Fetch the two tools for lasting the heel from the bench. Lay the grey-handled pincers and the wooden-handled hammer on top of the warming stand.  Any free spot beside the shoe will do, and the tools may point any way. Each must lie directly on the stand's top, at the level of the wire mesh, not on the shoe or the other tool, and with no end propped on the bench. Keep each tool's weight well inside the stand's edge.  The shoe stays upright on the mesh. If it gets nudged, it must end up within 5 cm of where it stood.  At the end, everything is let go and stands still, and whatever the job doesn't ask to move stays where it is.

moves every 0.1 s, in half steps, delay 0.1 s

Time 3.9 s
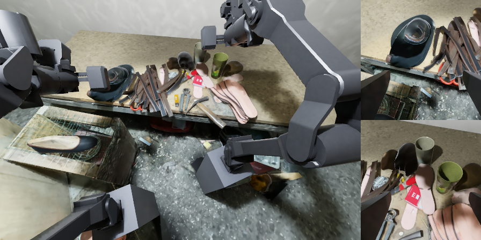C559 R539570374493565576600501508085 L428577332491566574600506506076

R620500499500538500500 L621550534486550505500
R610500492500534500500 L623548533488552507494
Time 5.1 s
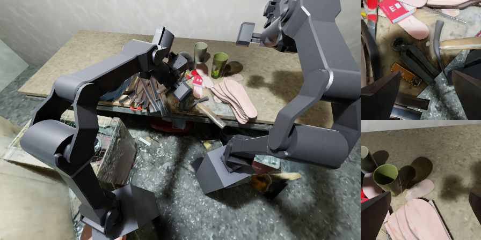C559 R571571372520564574596500473085 L501607353544583533556504417056

L590528522492532503500
L559518515494520502500
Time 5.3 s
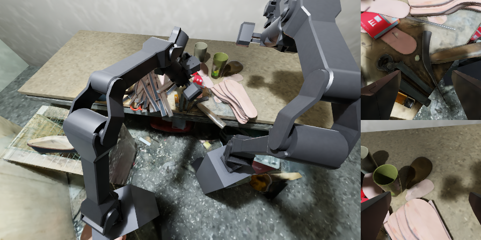C559 R571570372520564574596500473085 L511610356547585525545502411056

L539510508497514500500
L518504504
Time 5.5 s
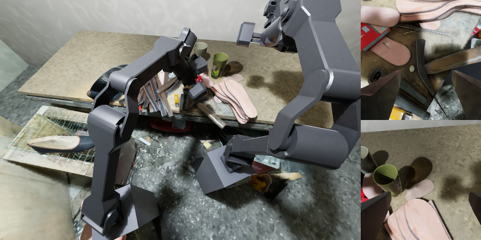C559 R571570372521564574596500473085 L517612357548585520539500408056

L507502502
hold
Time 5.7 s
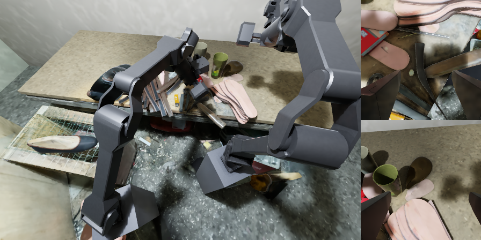C559 R571570372521564574596500473085 L518613358548585519538500407056

hold
hold
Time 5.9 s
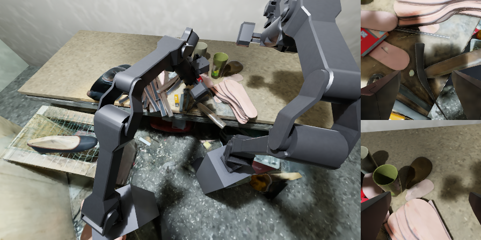C559 R571570372521564574596500473085 L518613358548585519538500407056

L509516506500498500494
L520534513500498497494
L533556523502498493485
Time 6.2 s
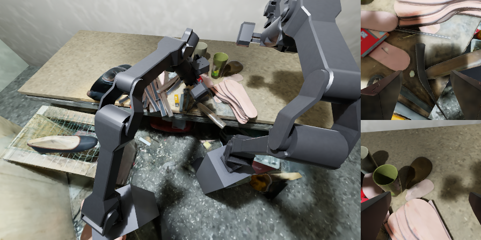C559 R571570372521564574596500473085 L519614359549585520538500407049

L540572530504498492490
L537570525502498493489
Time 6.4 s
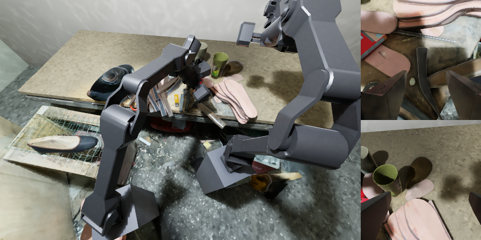C559 R571570372521564574596500473085 L522621361550584521539500408036

L529562518502500496500
L518550511502500496495
